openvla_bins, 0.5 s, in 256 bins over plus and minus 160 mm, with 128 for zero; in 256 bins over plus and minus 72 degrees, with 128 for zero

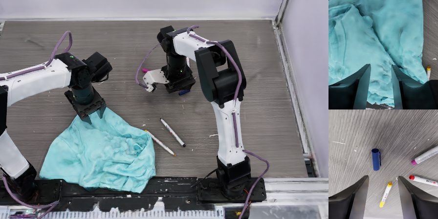R 67 -92 1298, -3 51 86, -47 -76 44, 45. L -220 22 1161, -8 37 92, 81 -52 28, 32. Camera 1070, 0 -56 -83

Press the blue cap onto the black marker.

131 146 144 120 131 128 104 128 128 128 128 128 128 94
